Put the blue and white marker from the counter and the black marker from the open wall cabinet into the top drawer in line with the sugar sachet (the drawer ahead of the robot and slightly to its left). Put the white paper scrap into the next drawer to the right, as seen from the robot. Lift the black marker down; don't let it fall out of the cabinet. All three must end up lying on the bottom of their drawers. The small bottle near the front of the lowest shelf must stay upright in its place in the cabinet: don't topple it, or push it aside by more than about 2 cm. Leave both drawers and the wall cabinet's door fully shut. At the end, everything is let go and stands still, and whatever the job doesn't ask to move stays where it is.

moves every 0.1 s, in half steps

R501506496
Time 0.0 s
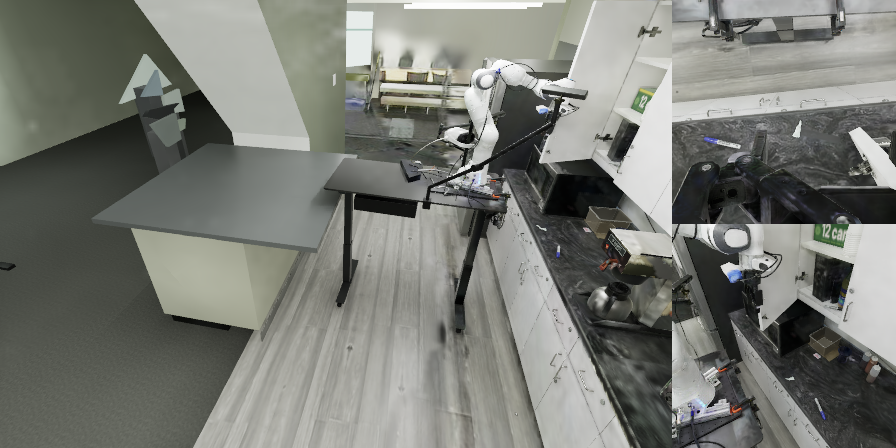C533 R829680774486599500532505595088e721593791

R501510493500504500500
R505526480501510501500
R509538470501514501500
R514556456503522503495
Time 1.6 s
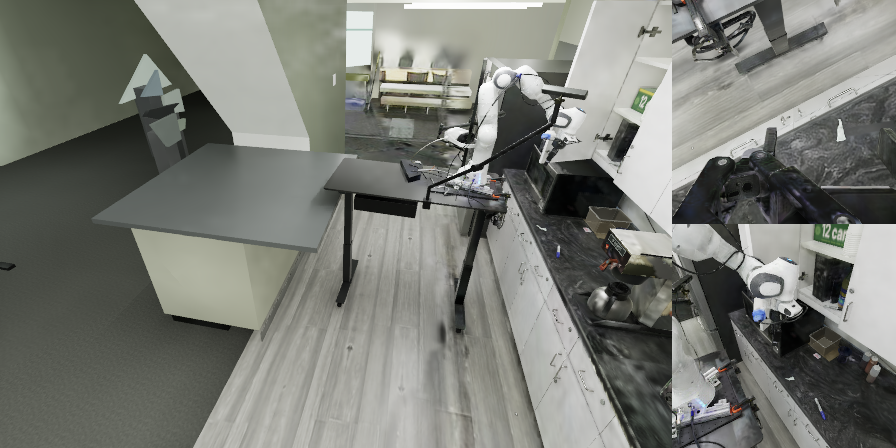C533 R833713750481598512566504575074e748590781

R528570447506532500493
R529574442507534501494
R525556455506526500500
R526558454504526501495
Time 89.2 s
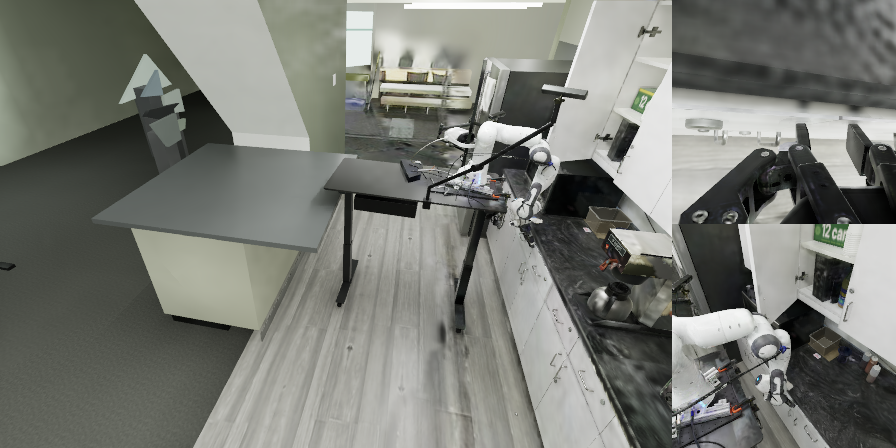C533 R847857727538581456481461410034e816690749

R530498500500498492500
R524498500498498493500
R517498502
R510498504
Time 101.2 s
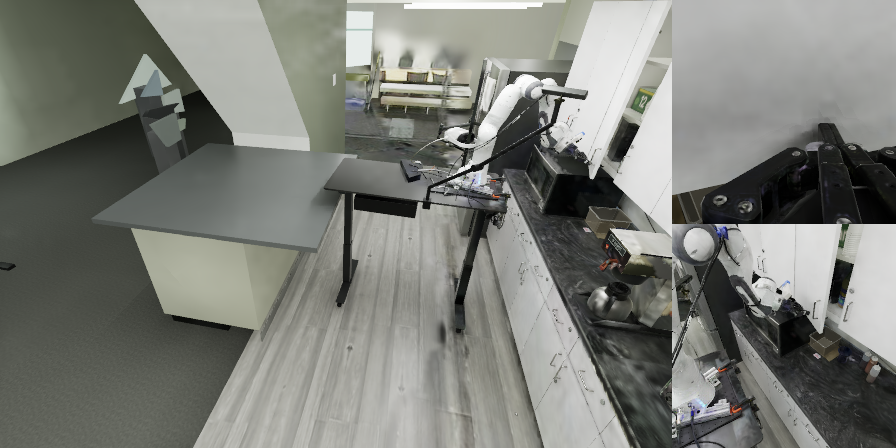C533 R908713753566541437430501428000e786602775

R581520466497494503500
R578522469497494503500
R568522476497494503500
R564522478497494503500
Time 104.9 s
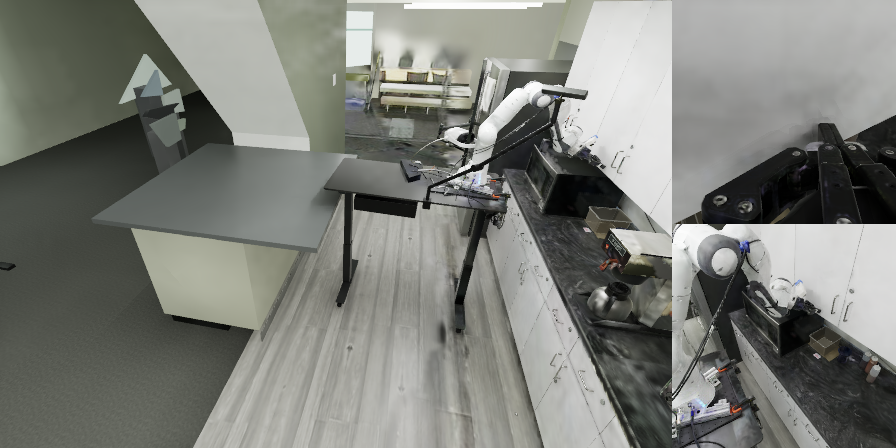C533 R926715749568542440434500425002e796610770

R416442567499502499515
R414448549499504499512
R407448542499506499526
R401450537499508499524
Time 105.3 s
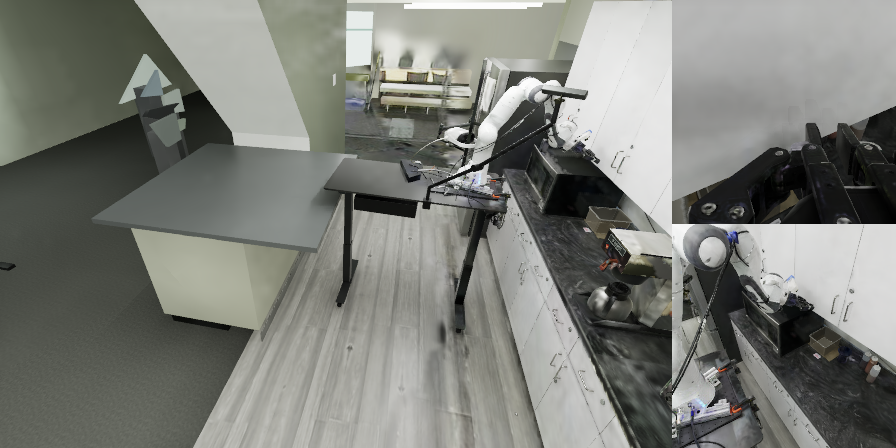C533 R920710758570542442436500423024e790605774

R415462525499510499521
R415462525497510497535
R417462522496510499526
R419464523497510497524
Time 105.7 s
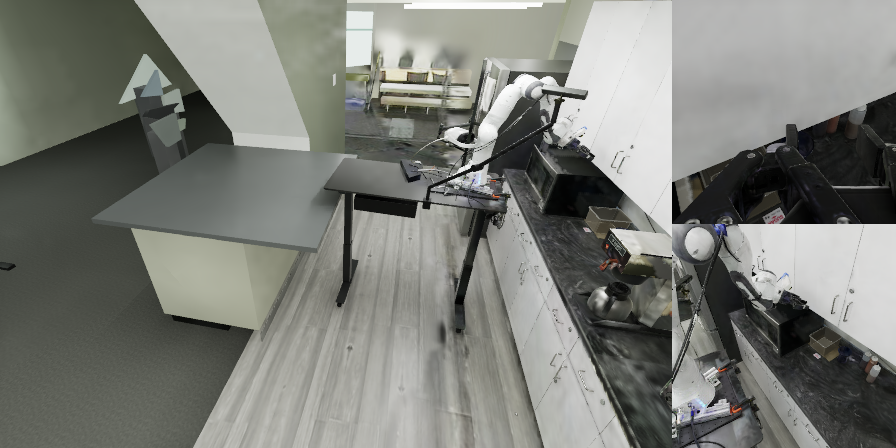C533 R915707763570542442436500423048e785601777

R427468514497510497516
R431470510496510499524
R435474505496510499518
R438476505496510499515
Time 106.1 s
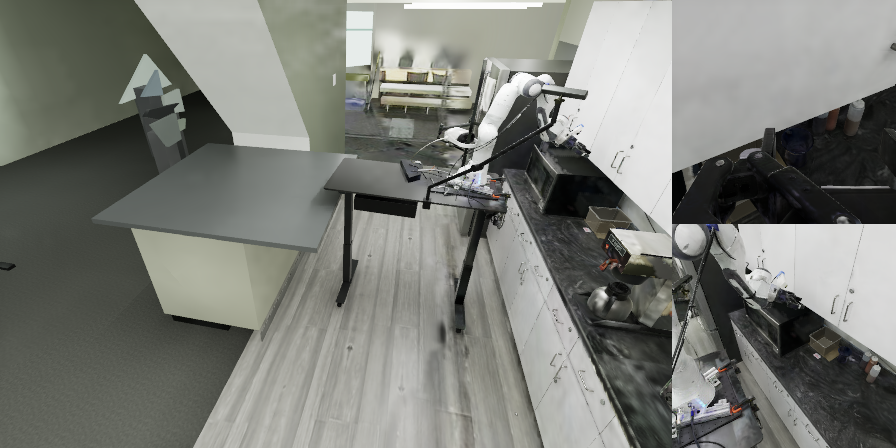C533 R910704767570542442436501423080e781599779

R439476504496508499505
R441478502496508499500
R445480498496510499500
R446480499496510499506
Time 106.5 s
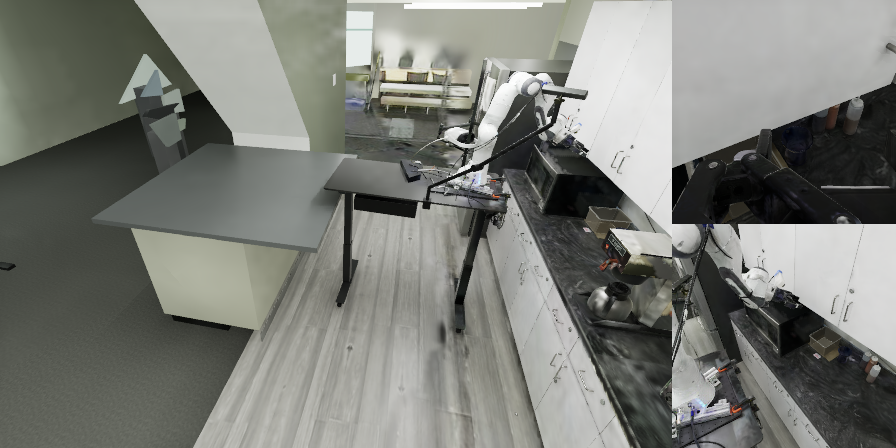C533 R908703768570542442436501423083e779598781

R445480501496510499506
R449482499496508499505
R450482495496508499500
R453484492496510499500
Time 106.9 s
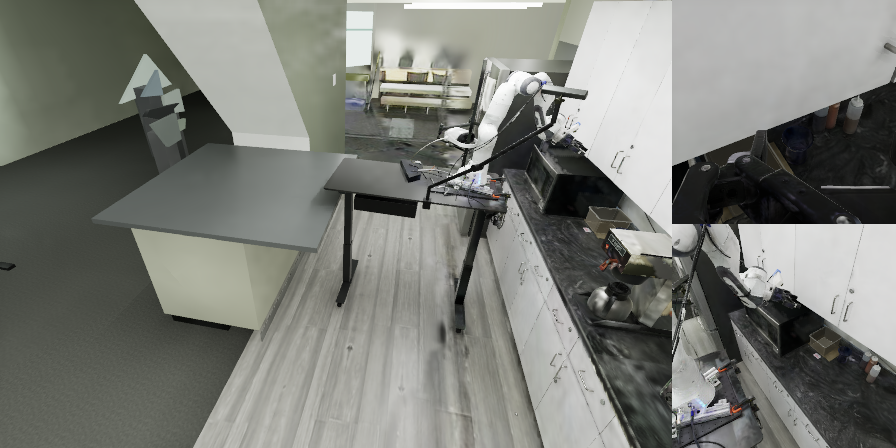C533 R907702770570542442436501423088e777597781

R456488489496510499500
R457488490496510499500
R457490490496508499500
R463490493497506500500
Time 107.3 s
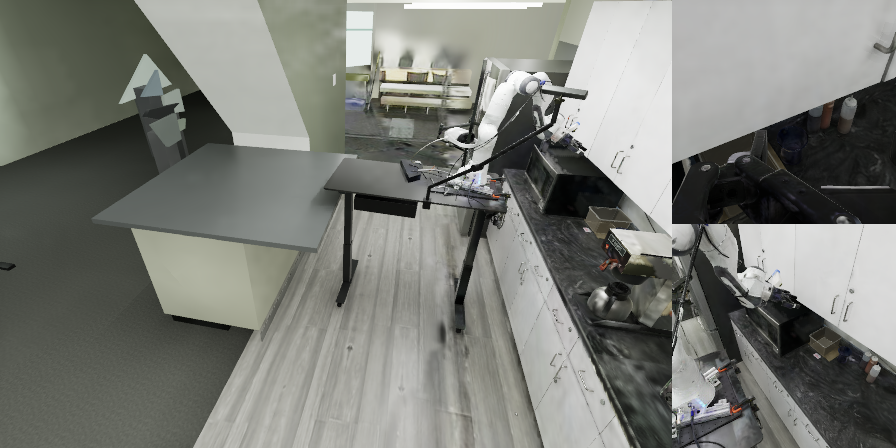C533 R904701769568542440434500425088e776596782

R472492495
R484494496
R494498497
hold
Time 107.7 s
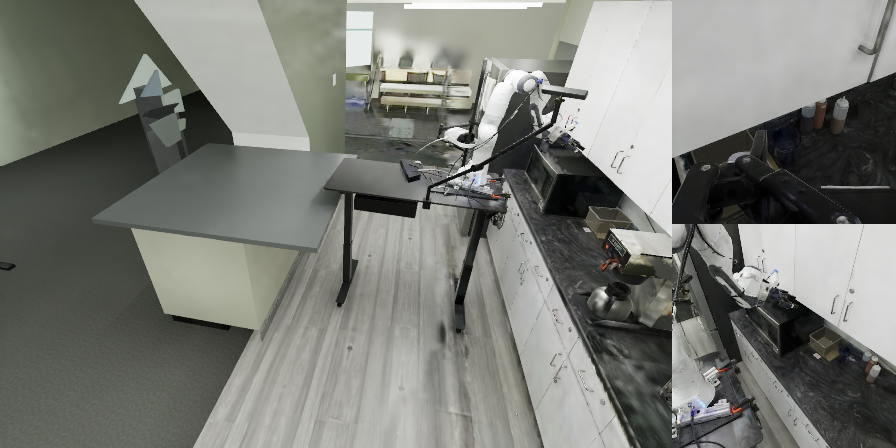C533 R901699768568541439433500426088e772595783

R506504500
R506506500
R506504500
R506504500
R506504500
R506504500
R506504500
R507504501
R507504501
R507504501
R506504503
R504504501
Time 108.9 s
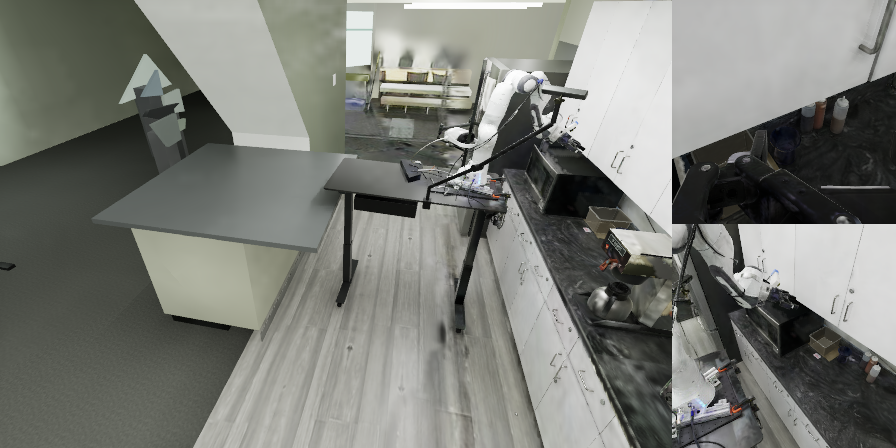C533 R901700768567541439433500426088e773595783

hold
hold
hold
hold
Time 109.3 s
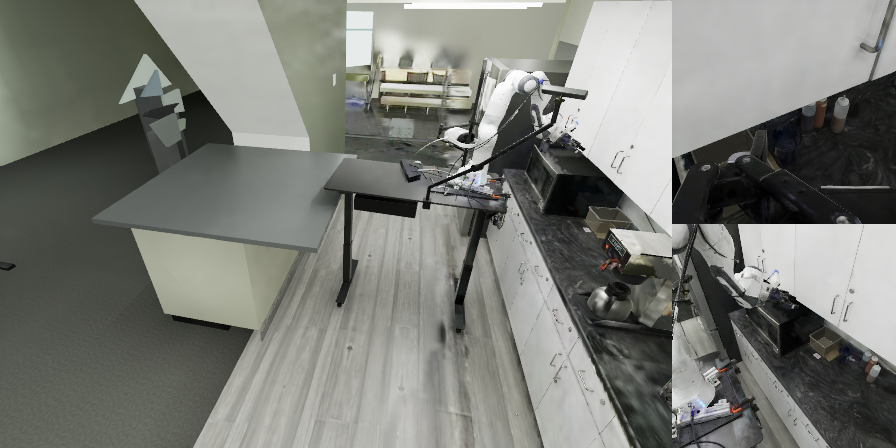C533 R901700768567541439433500426088e773595783

hold
hold
hold
hold
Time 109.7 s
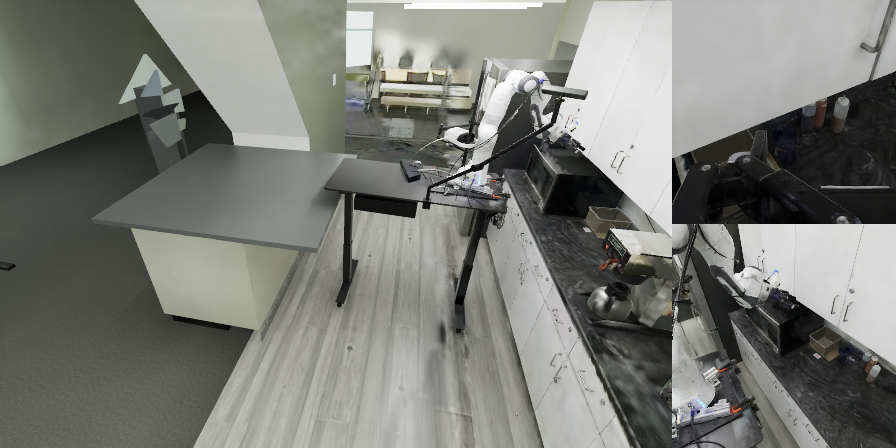C533 R902700768567541439433500426088e773595783

hold
hold
hold
hold
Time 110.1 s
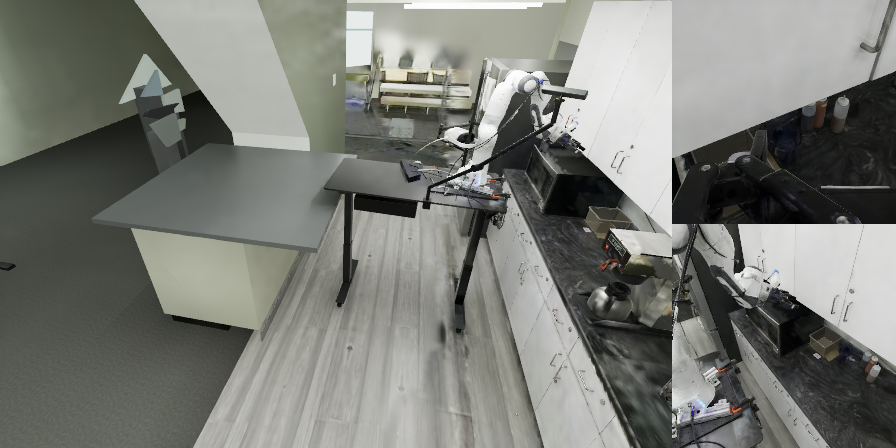C533 R902700768567541439433500426088e773595783

hold
hold
hold
hold
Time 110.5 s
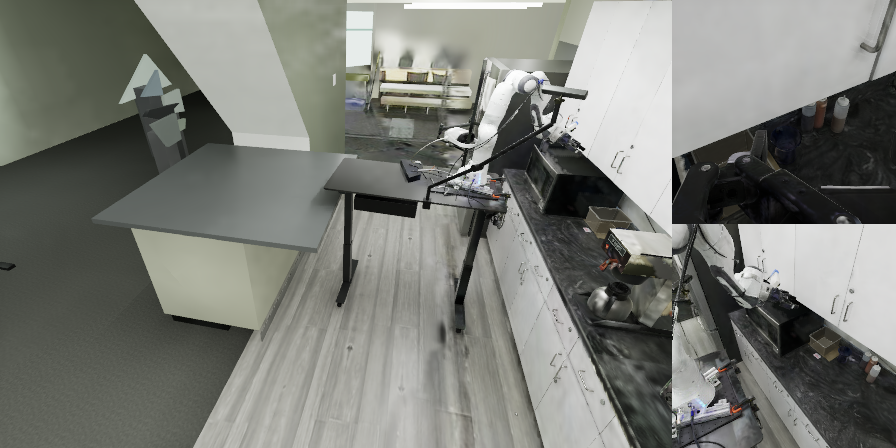C533 R902700768567541439433500426088e773595783

done
